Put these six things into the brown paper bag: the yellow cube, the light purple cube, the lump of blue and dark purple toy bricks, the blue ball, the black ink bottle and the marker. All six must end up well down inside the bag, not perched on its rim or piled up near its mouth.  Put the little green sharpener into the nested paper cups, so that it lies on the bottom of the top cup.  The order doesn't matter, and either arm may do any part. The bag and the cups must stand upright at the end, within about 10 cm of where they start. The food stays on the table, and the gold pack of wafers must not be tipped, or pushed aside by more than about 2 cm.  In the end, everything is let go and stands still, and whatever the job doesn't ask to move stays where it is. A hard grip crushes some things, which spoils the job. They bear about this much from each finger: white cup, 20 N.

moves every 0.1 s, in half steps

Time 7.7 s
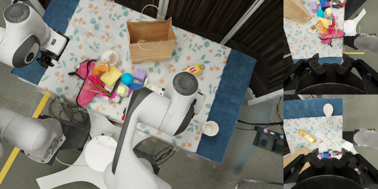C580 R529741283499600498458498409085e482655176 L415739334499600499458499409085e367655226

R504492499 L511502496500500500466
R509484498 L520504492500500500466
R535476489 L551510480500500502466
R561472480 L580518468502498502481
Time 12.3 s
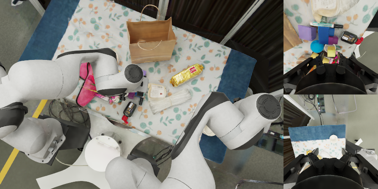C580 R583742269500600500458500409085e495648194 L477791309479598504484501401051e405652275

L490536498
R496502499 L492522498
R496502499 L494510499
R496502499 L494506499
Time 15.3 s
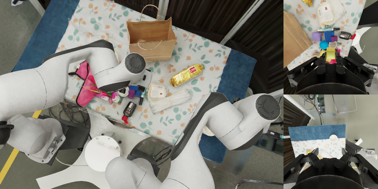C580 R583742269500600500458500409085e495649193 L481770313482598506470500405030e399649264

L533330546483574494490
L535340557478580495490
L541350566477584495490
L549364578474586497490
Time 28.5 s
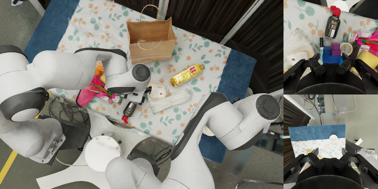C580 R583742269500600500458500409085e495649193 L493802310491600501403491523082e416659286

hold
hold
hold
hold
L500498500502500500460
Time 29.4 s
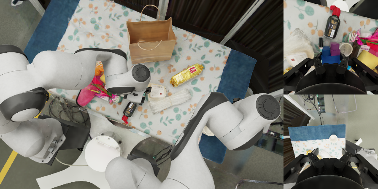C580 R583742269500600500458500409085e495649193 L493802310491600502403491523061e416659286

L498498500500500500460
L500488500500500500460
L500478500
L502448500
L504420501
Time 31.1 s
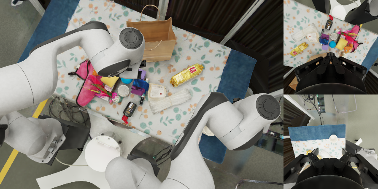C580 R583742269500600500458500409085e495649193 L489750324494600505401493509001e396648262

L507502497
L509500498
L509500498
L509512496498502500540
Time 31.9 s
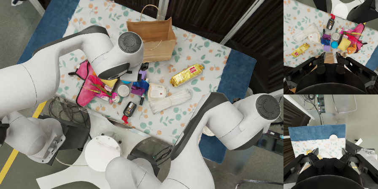C580 R583742269500600500458500409085e495649193 L491755324497600506401497511039e396648263

L508642453478528461540
L506648454476530458529
L504646460476530458517
L511626470482522468500
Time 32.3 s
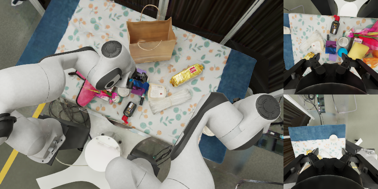C580 R583742269500600500458500409085e495649193 L492778316521597492406522525080e400650268

L517610477486516479500
L521578486492510488500
L524554491495506493500
L524528495497504495500
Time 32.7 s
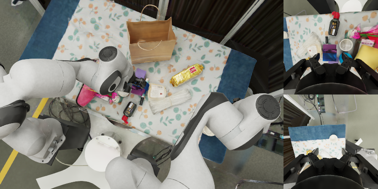C580 R583742269500600500458500409085e495649193 L493790313525596487408528529080e406653276

L521510498497502495500
L518500500497502495500
L516498501499502496500
L514498501
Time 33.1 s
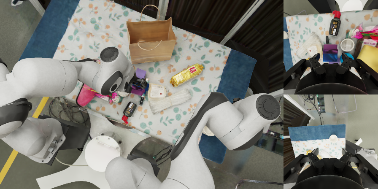C580 R583742269500600500458500409085e495649193 L494791313526596487409528529080e407653277

L512500501
L510500500
L506502499
L504504499
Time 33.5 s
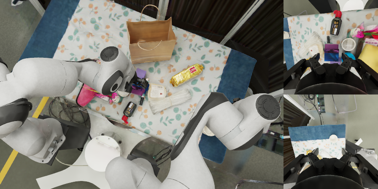C580 R583742269500600500458500409085e495649193 L495791313527595487409530529080e407653277

L502504500
hold
hold
hold
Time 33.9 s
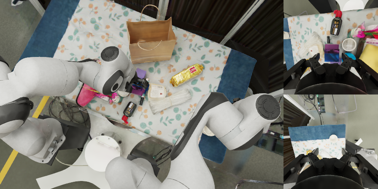C580 R583742269500600500458500409085e495649193 L495791313527595486409530529080e408654278

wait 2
L502512500
L504524499
L509542494
L514556491
L516554491
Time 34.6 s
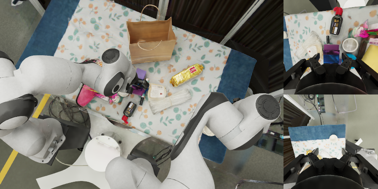C580 R583742269500600500458500409085e495649193 L496796313527595487409530529080e410655281

L516546491
L511528496
L508512500
L504502501
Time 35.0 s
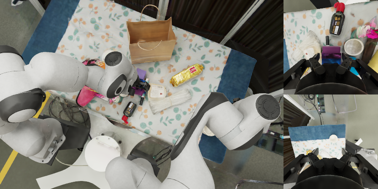C580 R583742269500600500458500409085e495649193 L498801312527595486409530529080e414658285

L503496503
L502496502
hold
hold
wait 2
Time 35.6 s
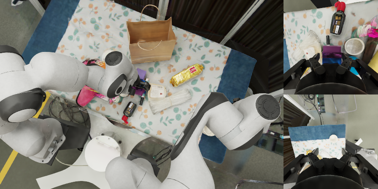C580 R583742269500600500458500409085e495649193 L498801312527595486409530529080e414658285

L496498501500502500460
L494498501500502500460
L493498503500500500460
L491498502500500500460
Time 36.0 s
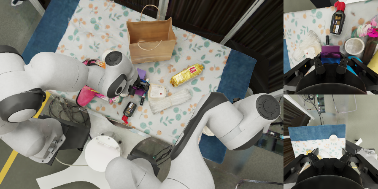C580 R583742269500600500458500409085e495649193 L498801312527595486409530530060e414658285

L491498502500500500460
L491498502500500500460
L489488504500498500460
L487480505
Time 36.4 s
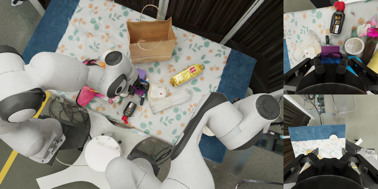C580 R583742269500600500458500409085e495649193 L498801312528595486409530530060e413658285

L480450508
L474422509
L463380512500498502490
L454348517501494504490
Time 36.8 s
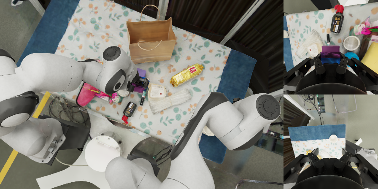C580 R583742269500600500458500409085e495649193 L497792315528595486410531529060e409655280

L446324523504488509490
L440314530505482513490
L441314537506478518490
L450316544506476518490
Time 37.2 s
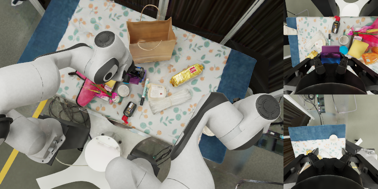C580 R583742269500600500458500409085e495649193 L491766320524597489407526525060e396648264

L462322553506472520490
L475328562506470520490
L489336571504470521490
L499342580502470521490
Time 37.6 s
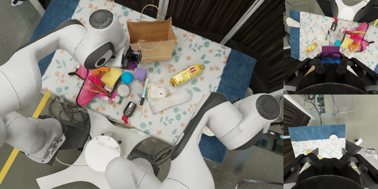C580 R583742269500600500458500409085e495649193 L488743328517598496403518515060e390647256

L519354592502470521490
L537364604500470520490
L566400612498474518490
L589432619494476517490
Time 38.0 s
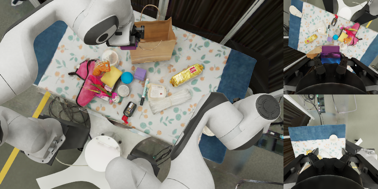C580 R583742269500600500458500409085e495649193 L490718343507600502400507502060e394649264

L612488616493478515490
L628528611491480514490
L628566589492484510490
L620584569492486509490
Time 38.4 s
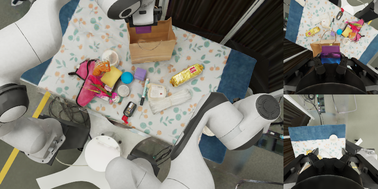C580 R583742269500600500458500409085e495649193 L505721359502600502400502494060e407656285

L595582543493490505490
L570568527495492505490
L540542515499494504490
L523520509
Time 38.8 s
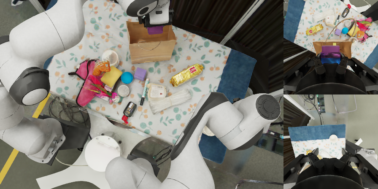C580 R583742269500600500458500409085e495649193 L515734364500600498400500492060e416665296

L512500502
L508490502
L508488500
L506490499
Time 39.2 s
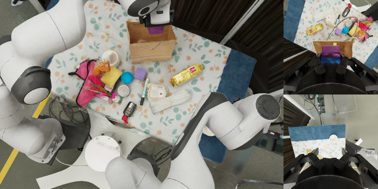C580 R583742269500600500458500409085e495649193 L516734364500600498400500492060e417665297

L506492499
L504494499
L505496497
L502498498
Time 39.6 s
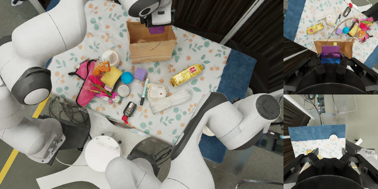C580 R583742269500600500458500409085e495649193 L516734364500600499400500490060e417665297

hold
hold
hold
hold
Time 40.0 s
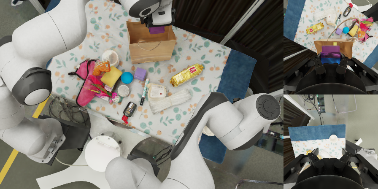C580 R583742269500600500458500409085e495649193 L516734364499600500401499490060e417665296

hold
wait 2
L500508502
L499514506
L498530508
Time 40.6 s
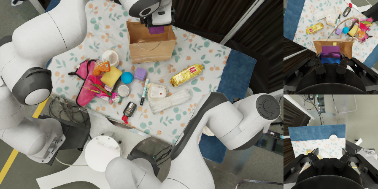C580 R583742269500600500458500409085e495649193 L516734364499600499401499489060e417666297

L498542510498502498490
L500564508
L501582506
L499608504
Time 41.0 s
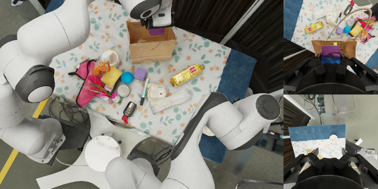C580 R583742269500600500458500409085e495649193 L517742365499600498401499489060e419667299

L496626501
L492636498
L491638496
L491628496
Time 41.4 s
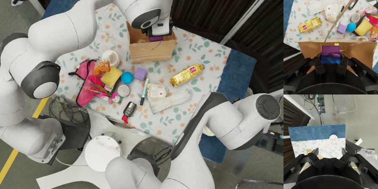C580 R583742269500600500458500409085e495649193 L517762366499600498400499490060e420671302

L491616496
L493594496
L493578496
L491554496504498499514
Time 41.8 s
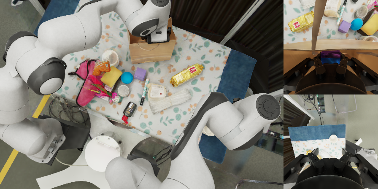C580 R583742269500600500458500409085e495649193 L516777365499600497400499491060e422674305

L489536494504498499512
L489518494504498499512
L491506496502500498508
L490502498
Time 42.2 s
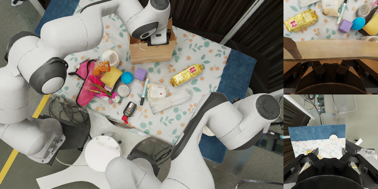C580 R583742269500600500458500409085e495649193 L516780365499600498400498491072e423675305

L490502498
L490502498
L490502498
L490500498
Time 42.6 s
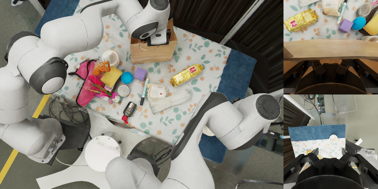C580 R583742269500600500458500409085e495649193 L516781365499600498400499491072e423675305

L491500496
L491496496
L493492496
L494492499
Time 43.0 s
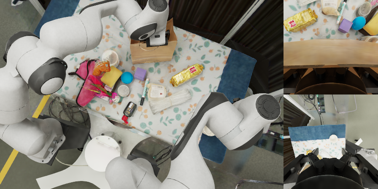C580 R583742269500600500458500409085e495649193 L515781364499600498400499491072e422674305

L496494499
hold
hold
L502504500
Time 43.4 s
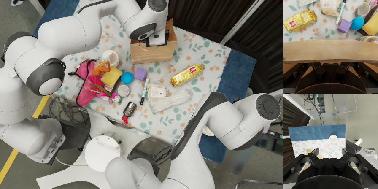C580 R583742269500600500458500409085e495649193 L514780364499600499400499491072e421673304

L504504501
L506504501
L506504501
L506504501
L506504501
L506504501
L506492501
L506482501
L506450501
L504418501
L500370498
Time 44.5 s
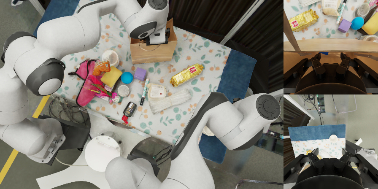C580 R583742269500600500458500409085e495649193 L515778365500600500400500491072e421673304

L497334495
L496314491
L495312487
L492328453498508500500
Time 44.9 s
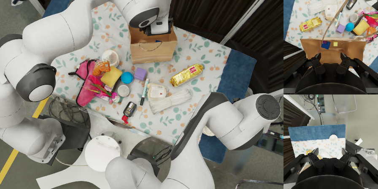C580 R583742269500600500458500409085e495649193 L515750366499600501401499489072e418667298

L490348422498514500500
L485372380498524500500
L476388352500534500500
L462428341502538502500
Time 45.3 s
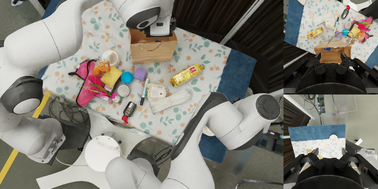C580 R583742269500600500458500409085e495649193 L517732355501600502400501498072e414660290

L449462338503540503500
L435520355505542503500
L432564375506544501500
L429618409506546499500
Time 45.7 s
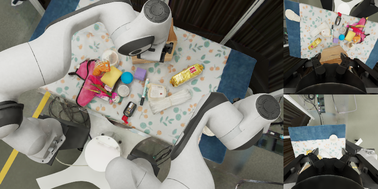C580 R583742269500600500458500409085e495649193 L512732332501600506402500522072e405652275

L430652434507548497500
L435672462507550497500
L439678477507550495500
L446674497507546495500
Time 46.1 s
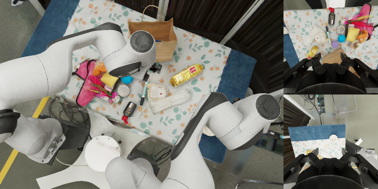C580 R583742269500600500458500409085e495649193 L505758325505600508411501545072e403651271

L450670512507542497500
L462656525506532499500
L473646529502526498500
L486624530500516500500
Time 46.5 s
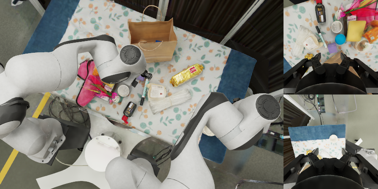C580 R583742269500600500458500409085e495649193 L498781327508599511419500558072e406653278

L492604527500510500500
L497574522
L503548517
L506522511
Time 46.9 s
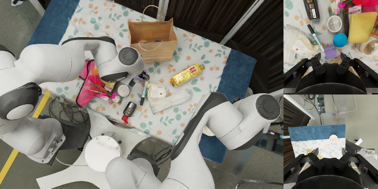C580 R583742269500600500458500409085e495649193 L496793329509599509421501561072e410657286

L508506510
L508498510
L508496510
L506498509
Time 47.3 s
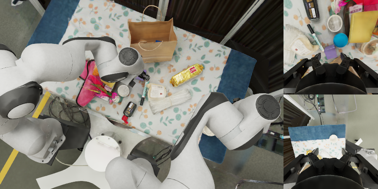C580 R583742269500600500458500409085e495649193 L497793330509599509421501561072e411658287

L506498509
L505500507
L503500505
hold
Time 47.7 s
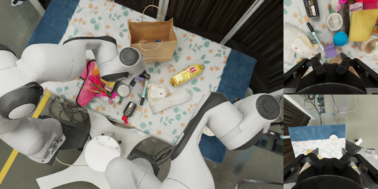C580 R583742269500600500458500409085e495649193 L498793330509599511421501561072e411658287

hold
L498504500
hold
hold
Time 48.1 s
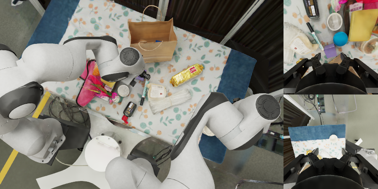C580 R583742269500600500458500409085e495649193 L497793331509599511421500561072e411658287

hold
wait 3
L502506502
L501514504
L505534507500496500500
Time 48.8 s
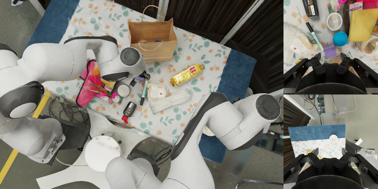C580 R583742269500600500458500409085e495649193 L497794331508599511421500561072e412658288

L508552510498494500500
L510558508
L513558505
L512546502
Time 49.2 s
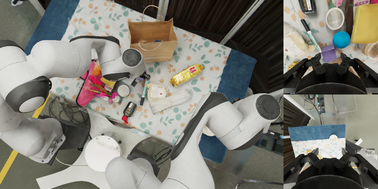C580 R583742269500600500458500409085e495649193 L497802332506599510419499559072e416662291

L510532502
L510516502
L507504504
L507496504
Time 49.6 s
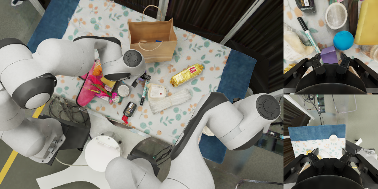C580 R583742269500600500458500409085e495649193 L497805332506599509419499559072e418664294

L508494502
L506496501
L506496501
L502496500
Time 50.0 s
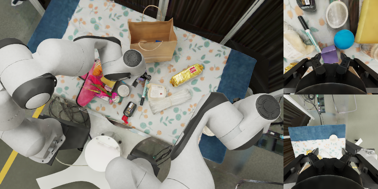C580 R583742269500600500458500409085e495649193 L498805332507599510419500559072e418664294

L500498500
hold
L497500497
L497500497
L497500495
L497500497
L497500497
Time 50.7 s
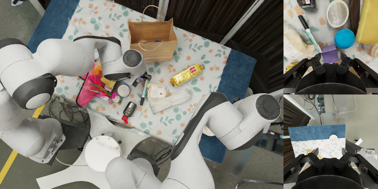C580 R583742269500600500458500409085e495649193 L499805332508599510419501559072e418664294

L497500497
hold
hold
hold
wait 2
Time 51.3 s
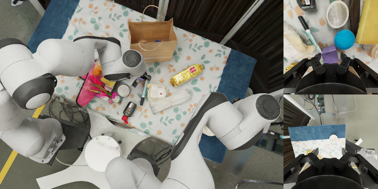C580 R583742269500600500458500409085e495649193 L498805332508599510419501559072e418664294

L498496502502500500460
L498496502502500500460
L498496500500500500460
L500496500500500500460
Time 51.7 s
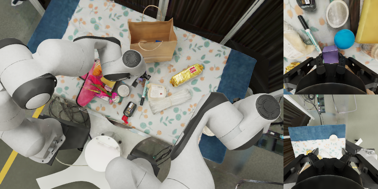C580 R583742269500600500458500409085e495649193 L498805332508599510419500559049e418664294

L498498498500500500460
L498498498500500500460
L497488497500500500460
L497478497
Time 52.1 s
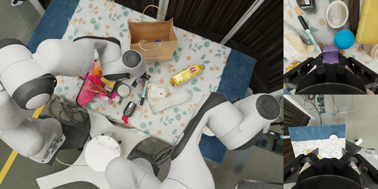C580 R583742269500600500458500409085e495649193 L498805332508599511419500559049e417663293

L495450495
L492424490
L479386483497492503490
L463356480497488505490
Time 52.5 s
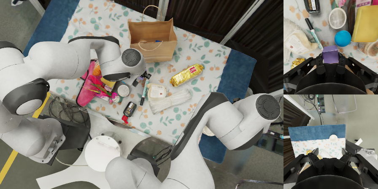C580 R583742269500600500458500409085e495649193 L499798331509599511418501557049e414660289

L449334481496480507490
L438322483496474509490
L435320486496468511490
L439322491496464511490
